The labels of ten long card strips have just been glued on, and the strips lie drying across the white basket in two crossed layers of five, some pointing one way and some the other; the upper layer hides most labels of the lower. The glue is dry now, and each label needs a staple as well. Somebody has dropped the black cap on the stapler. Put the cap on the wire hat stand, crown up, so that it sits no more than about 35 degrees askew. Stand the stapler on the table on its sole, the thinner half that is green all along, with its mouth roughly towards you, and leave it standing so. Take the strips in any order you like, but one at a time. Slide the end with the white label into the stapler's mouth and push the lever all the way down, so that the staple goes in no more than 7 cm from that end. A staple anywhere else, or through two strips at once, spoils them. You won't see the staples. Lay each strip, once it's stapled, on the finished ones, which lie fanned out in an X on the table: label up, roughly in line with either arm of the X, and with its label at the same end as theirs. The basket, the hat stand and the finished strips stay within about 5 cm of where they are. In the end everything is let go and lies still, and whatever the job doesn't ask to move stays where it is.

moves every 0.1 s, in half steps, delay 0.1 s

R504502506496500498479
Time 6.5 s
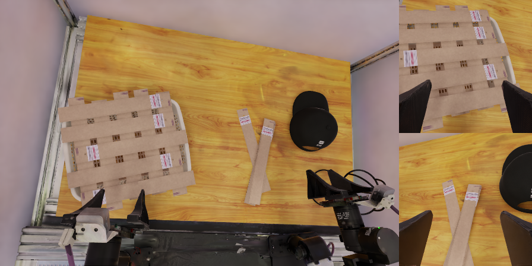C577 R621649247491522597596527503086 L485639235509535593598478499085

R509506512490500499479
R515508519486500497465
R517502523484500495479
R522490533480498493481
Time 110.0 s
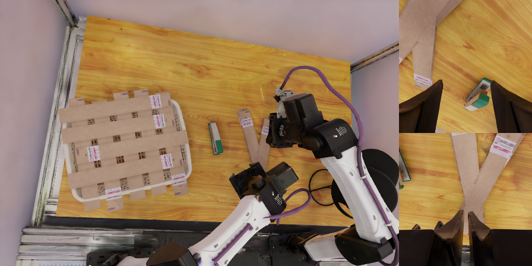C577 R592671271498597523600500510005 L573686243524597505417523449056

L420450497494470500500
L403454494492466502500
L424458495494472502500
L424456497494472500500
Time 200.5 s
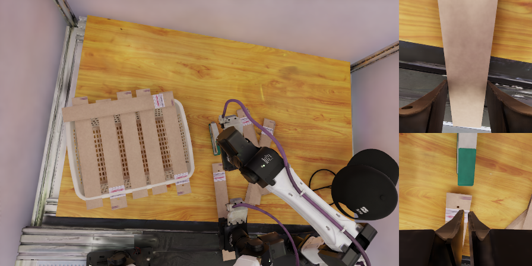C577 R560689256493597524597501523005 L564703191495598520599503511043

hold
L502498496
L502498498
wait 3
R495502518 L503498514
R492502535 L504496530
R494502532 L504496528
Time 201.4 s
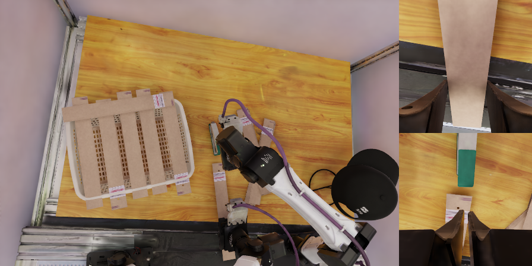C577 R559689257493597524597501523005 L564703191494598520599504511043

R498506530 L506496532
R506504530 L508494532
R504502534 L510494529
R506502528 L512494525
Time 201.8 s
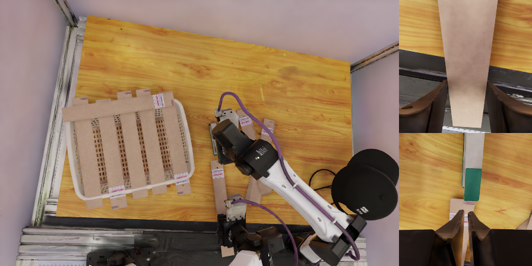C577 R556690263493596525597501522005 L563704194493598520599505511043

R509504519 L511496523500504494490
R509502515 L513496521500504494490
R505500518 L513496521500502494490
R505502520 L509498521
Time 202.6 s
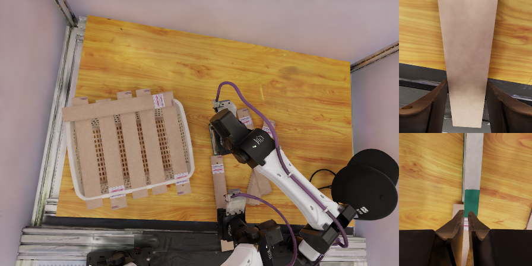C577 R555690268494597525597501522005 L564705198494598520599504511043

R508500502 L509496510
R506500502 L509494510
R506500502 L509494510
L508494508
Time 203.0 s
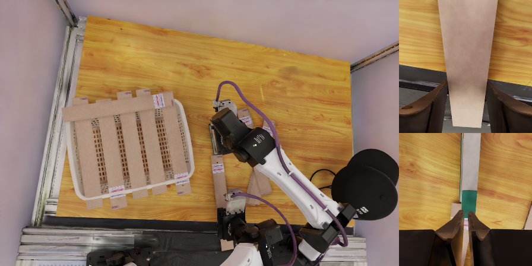C577 R556690268494597525597500523005 L564705198494598520599504511043

L508494506
L506496502
R498500496 L504498498
hold
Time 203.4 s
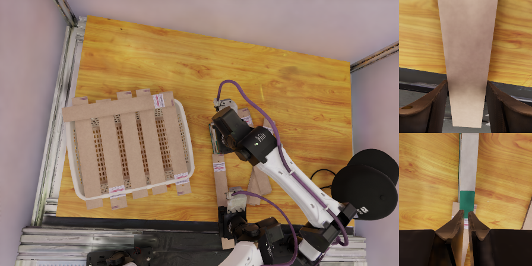C577 R557690269493597524597501524005 L565705199495598520599503510043

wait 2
R500504500 L499498510
R502508500 L497498524
R502514500 L496498536
R502516500 L495500544
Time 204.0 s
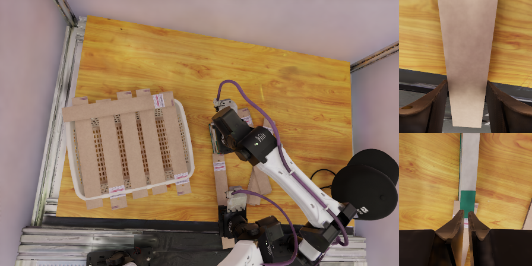C577 R557690268493597524597501524005 L565704201496598520599502510043

R504518500 L494502532
R504518500 L495504524
R502518500 L497504520
R502516502 L499504520
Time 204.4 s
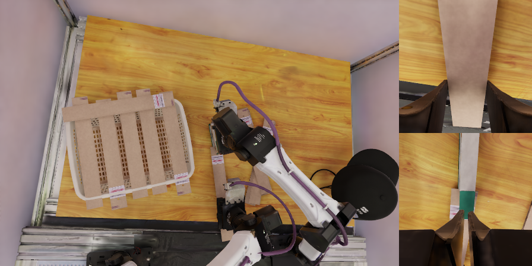C577 R557692268494597523597500524005 L564704207495598519599503511043

R502514504 L499506522502502500490
R502512504 L499506516
R502510504 L499510512504502502490
R502508502 L499514510
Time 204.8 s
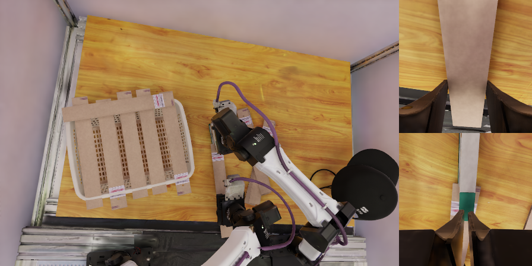C577 R557693268494597523597501524005 L564705209496598520599502511043

R502508502 L499518510506502502490
R502504502 L499518510506502502490
R498498504 L496516508506502502490
R498496504 L494514506
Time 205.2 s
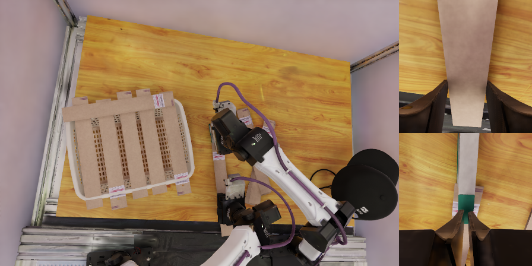C577 R557694268494597523597500524005 L564706210496598521599502510043

L490512505
L488512503504500506490
L486512503504500506490
L486512503502500506490
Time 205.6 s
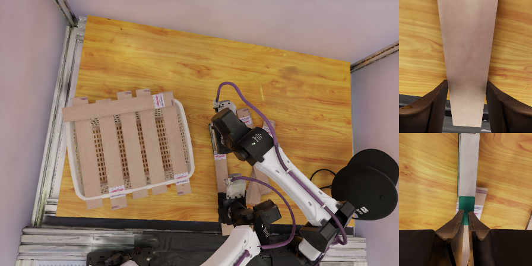C577 R557694268493597524597501524005 L565706210497598522600501510043

L486510501
L486510499
L488508499
L492506498
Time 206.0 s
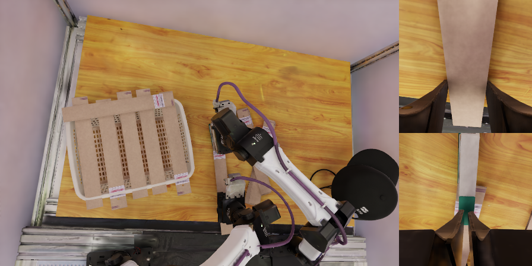C577 R557694268493597524597501524005 L565707211496597522600501510043

L492506498
R502508496 L492506498
R502520496 L492506498
R504532494 L492504498
R502540498 L492506498
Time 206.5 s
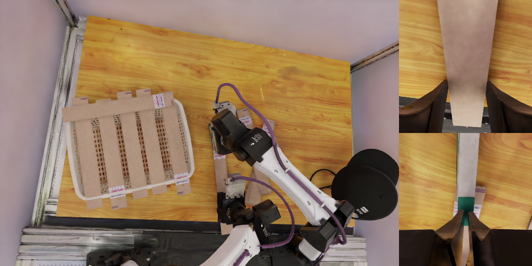C577 R557696268493597523597501524005 L565707211496597522600501510043

R504552496 L492506498
R504560494 L492506498
R508564496 L492506498
R510572495 L492504498
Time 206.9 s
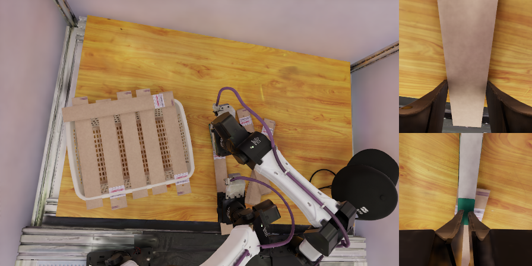C577 R557699267490596525597504524005 L565707211496597522599501510043

R510582495498502492500 L492506498
R510594495496502492500 L492506498
R512604495493502490500 L492504498
R512614493493502488500 L492504498
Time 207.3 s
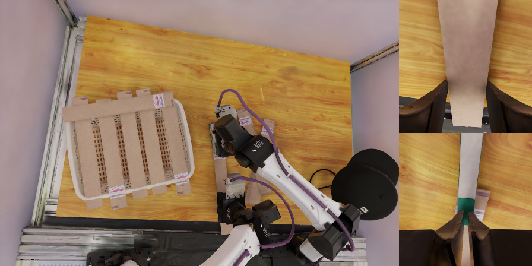C577 R557699267488595527597505524005 L565707211496597522600501510043

R512624493491502488500 L492504498
R514632493491502488500 L492504498
R514634493489502487500 L492504498
R512636493489502487500 L492504498
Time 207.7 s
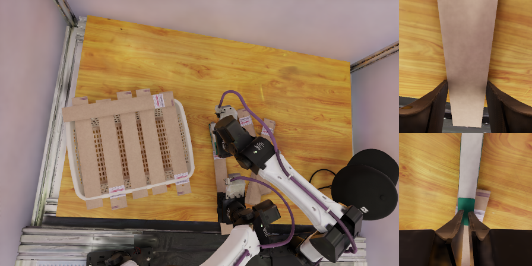C577 R557699267486595529597506524005 L565707211496597522600501510043

R512638495489502485500 L492506498
R512640495489502485500 L492504498
R512640495489502485500 L492504498
R512640497489502487500 L492504498
R512640497489502487500 L492504498
R512642497489502487500 L492504498
R510642497489502487500 L492506498
R510640499489502487500 L492504498
R510640499491502486500 L492504498
R510638499491502486500 L492504498
R510640499491502486500 L492504498
R510642499491502486500 L492504498
R510644501491502486500 L492504498
R500500500500500500500 L492504498
L492504498
R502514498 L492504498
R502518498 L492504498
R502518498 L492506498
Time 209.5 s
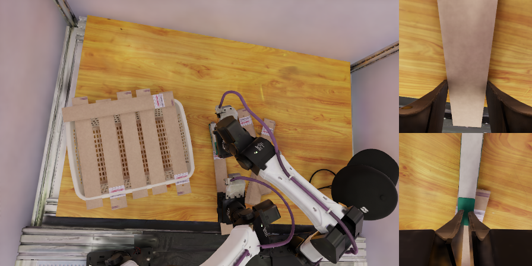C577 R557698267486595529597506525005 L565707211496597522600501510043

R502518498 L492506498
R502518498 L492506498
R502518498 L492504498
R502518498 L492504498
R502518498 L492506498
R502518498 L492504498
R502518498 L492504498
R504496498491502490500 L492504498
R506474500487502485500 L492504498
R529460508489506485500 L492506498
R553464513491508486500 L492504498
R568486504491508485500 L492504498
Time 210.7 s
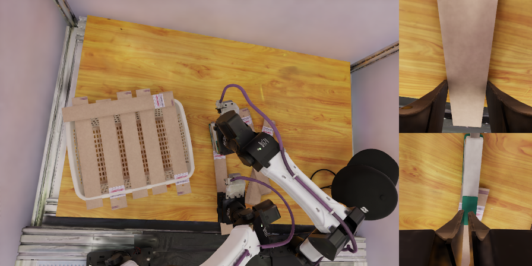C577 R558692269488595528597505523005 L565707211496597522600501510043

R579478515495510488500 L492506498
R578464523504510494500 L492504498
R563458520506506496500 L492504498
R569450522510506497500 L493500482
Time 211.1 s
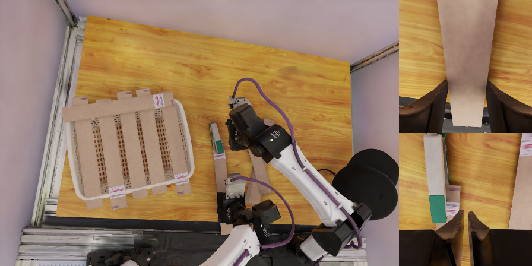C577 R568691272493597525598502518005 L565707211496597522600501510043

R574448524510506497500 L496496464
R563462518508506496500 L496496462
R567464522508506496500 L501492442496498502490
R571464522508506496500 L511488417492500500490
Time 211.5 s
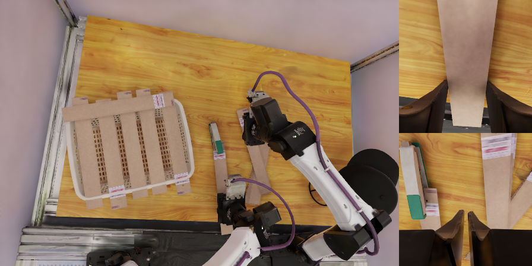C577 R579684277494595530599502513005 L565707210496597526599502511043

R555472513506504496500 L511490419490500499490
R559466517506506496500 L523482409488500499490
R561464516506506498500 L533476410488498499490
R547470511506504498500 L528476430488494499490
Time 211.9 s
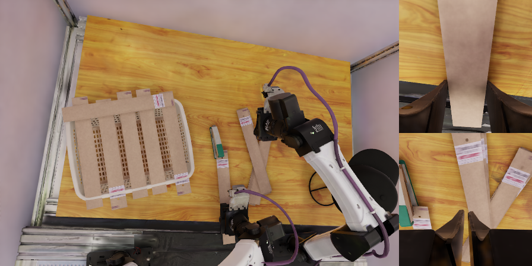C577 R587682279495595532599502510005 L567706201496597525600502508043

R549468513506504498500 L556464457490494497490
R545464513506504498500 L573452484492492494490
R537470512506502498500 L574452496494492492490
R535470512 L559458521495490490490
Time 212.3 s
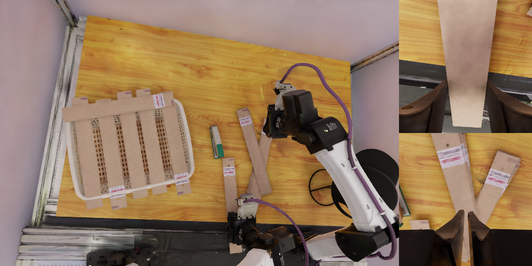C577 R595679282497594534600500507005 L577703196497597524600501508043

R531466514508502500500 L537466542495488488490
R529462516508502502500 L538468564495488486490
R519462513508502502500 L533472554495490486490
R517462513508502502500 L541470558497492482490
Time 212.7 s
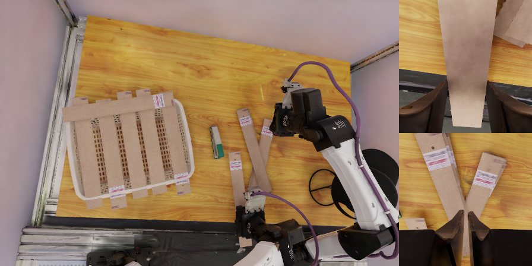C577 R601678283499594534600500505005 L580701205499597524599498514043

R511462513508500502500 L545472555499496480490
R513460513508500502500 L556468565499496478490
R511462513508500504500 L553470555499498478490
R509464512508500504500 L554468565501496476490
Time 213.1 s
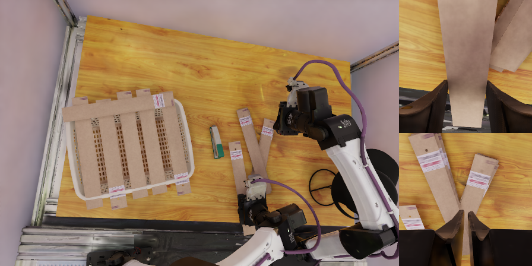C577 R603677284499594535600499504005 L584701214502597525598494517043

R507466512508500504500 L554468567501496476490
R505466512508500504500 L563464576502496472490
R503466510508500504500 L560466563500496474490
R503464510508500504500 L556466565500496474490
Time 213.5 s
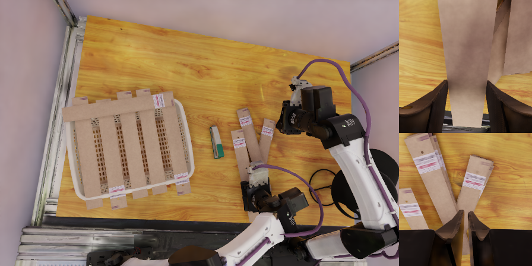C577 R605677285499594535600499503005 L587700223506596527597488520043

R501464510508500504500 L558464567502498474490
R501464512508500504500 L564462572502498472490
R501466512508500502500 L556464563503498476490
R503466510508500502500 L549466557503498476490
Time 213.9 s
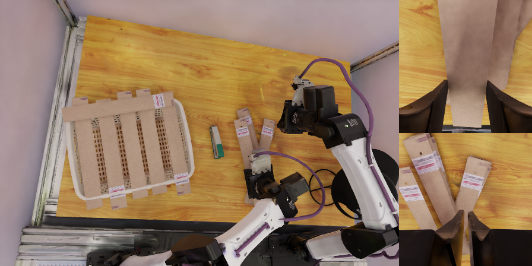C577 R606676285499594535600500503005 L592699234512595529595481523043

R501468510508500502500 L545468545503498478490
R502470508508500502500 L544468537503500478490
R503470510508500502500 L546468537503500478490
R500470508508500502500 L542468532501500480490
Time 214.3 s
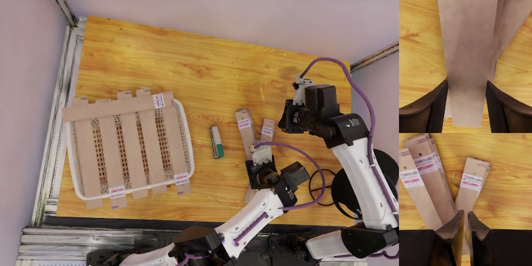C577 R606676285499593536600499503005 L595700241515594531594477525043

R500470508508500502500 L537472524501502482490
R498470508508500502500 L533478514501502484490
R498470508508500502500 L528484506499502486490
R500472508506500502500 L528488506501502484490
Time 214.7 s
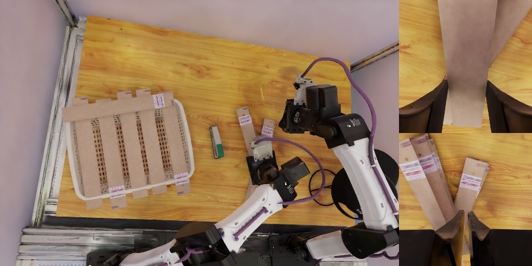C577 R606675285499593536600500503005 L597700244517593532593475526043

R500478506 L526494506499502486490
R502490504 L524494505499502486490
L522490503499502488490
R500506498 L520488503497502488490
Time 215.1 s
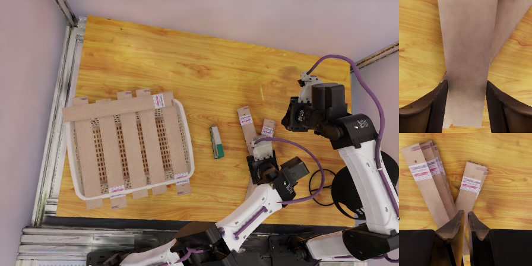C577 R606671287499592539600500503005 L598701245518593532593473526043

R500508498 L518486503497502490515
R498506500 L518486501497502490515
R498506500 L518486501497502490514
R498506500 L518484503499502490500
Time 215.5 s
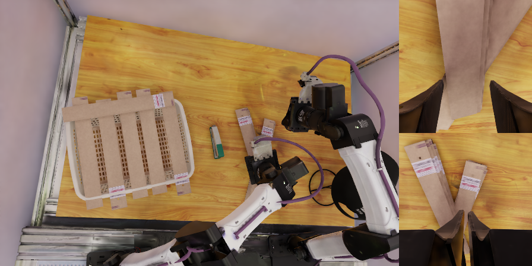C577 R606671287499592539600500503005 L598702244519593532593472526056

R498506500 L516482503499502490500
R498506500 L512484503502502492500
R498506500 L508486504
R498506500 L506486504
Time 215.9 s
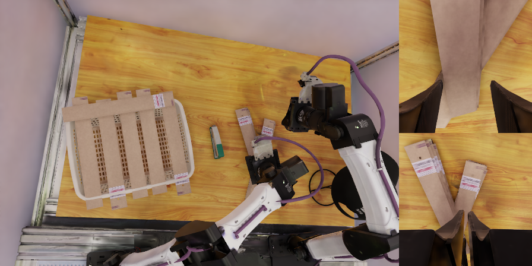C577 R606671287499592539600500503005 L600701245522593531592470525056

R500506500 L502488502
R500506500 L500490500
R498506500 L500490500
R500506500 L500490500
R500506500 L500490500
R500506500 L500490500
R500506500 L500492500
R500506500 L500492500
R500504500 L500492500
R500504500 L500492500
R500504500 L500492500
R500504500 L500492500
R500504500 L500492500
R500504500 L500492500
R500504500 L500494500
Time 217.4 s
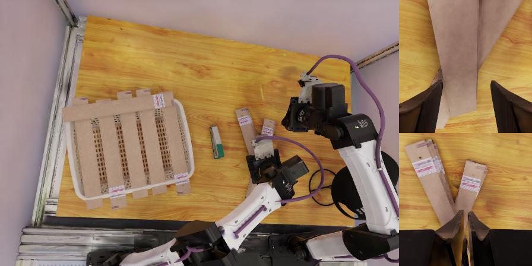C577 R606671286499592539600500503005 L600701245523592531592469525056

L500494500
hold
hold
hold
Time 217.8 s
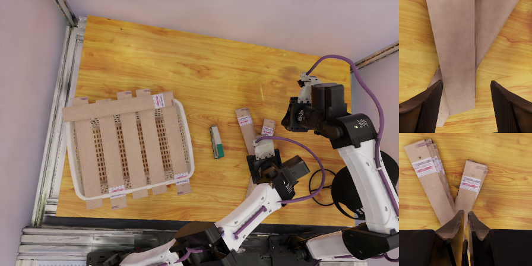C577 R606671287499592539600500503005 L600700245524592531592468525056

L492478502500500502500
L486456505498502504500
L463442514498512506500
L439442524498520506500
L419462525497524510500
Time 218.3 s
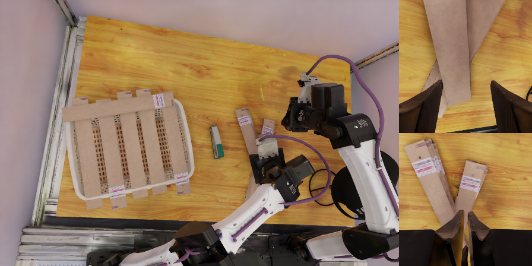C577 R606671287499592539600500503005 L599692247525591532592468521056

L409476523495528512500
L409488517493532514500
L411498511489538517500
L436510500489532515500
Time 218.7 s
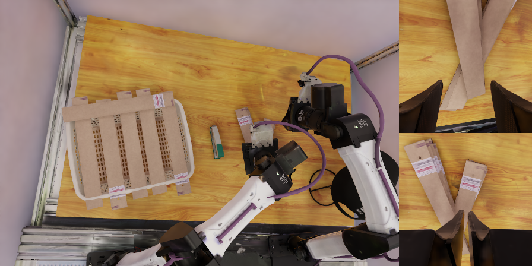C577 R606671287499592539600500503005 L586683254525592531595471510056

L434508502489532515500
L428502500491532515500
L416494507491536515500
L432494502493528510500
